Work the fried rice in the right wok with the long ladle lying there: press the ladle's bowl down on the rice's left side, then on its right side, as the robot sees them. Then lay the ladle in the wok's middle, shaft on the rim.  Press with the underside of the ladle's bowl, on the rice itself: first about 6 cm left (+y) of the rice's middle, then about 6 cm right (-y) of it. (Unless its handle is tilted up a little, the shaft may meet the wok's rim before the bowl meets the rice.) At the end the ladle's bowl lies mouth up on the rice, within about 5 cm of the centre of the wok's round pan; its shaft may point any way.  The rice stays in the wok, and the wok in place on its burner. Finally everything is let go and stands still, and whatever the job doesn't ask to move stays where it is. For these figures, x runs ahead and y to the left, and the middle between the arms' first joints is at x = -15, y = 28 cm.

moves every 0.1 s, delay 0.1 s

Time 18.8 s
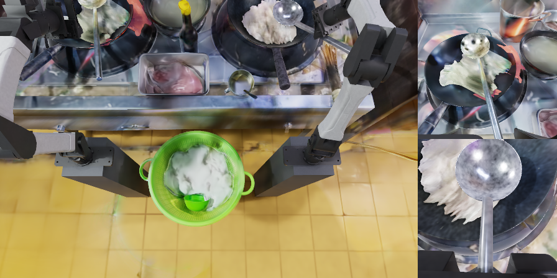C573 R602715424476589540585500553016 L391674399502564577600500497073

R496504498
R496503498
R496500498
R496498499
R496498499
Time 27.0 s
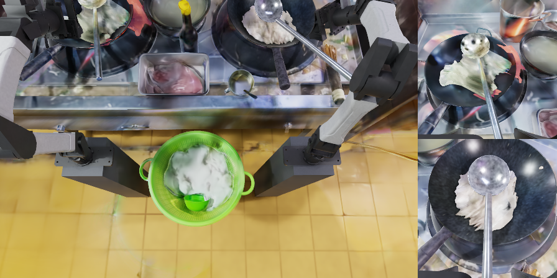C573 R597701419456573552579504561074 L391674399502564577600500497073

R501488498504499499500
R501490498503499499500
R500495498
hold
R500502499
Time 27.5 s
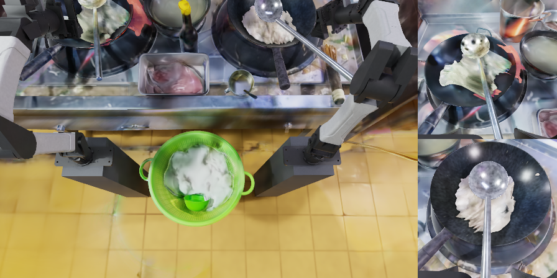C573 R597698419456571555579501562074 L391674399502564577600500497073

R500502499
R500502499
hold
hold
hold
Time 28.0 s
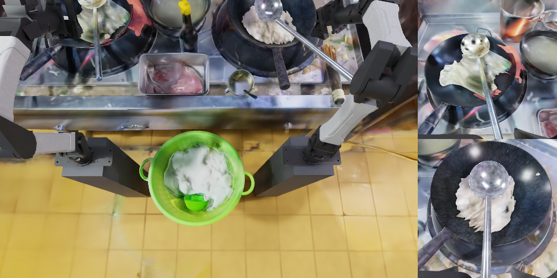C573 R597698419456572554578501562074 L391674399502564577600500497073

hold
hold
hold
hold
hold
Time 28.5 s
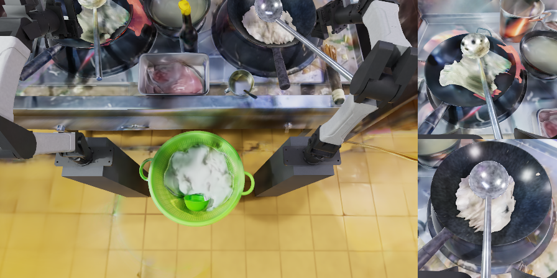C573 R597698419456572554578501562074 L391674399502564577600500497073

hold
hold
hold
hold
hold
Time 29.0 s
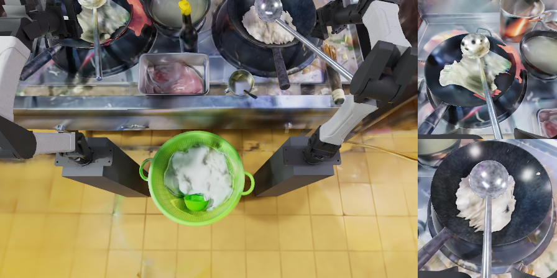C573 R597698419456572554578501562074 L391674399502564577600500497073

done
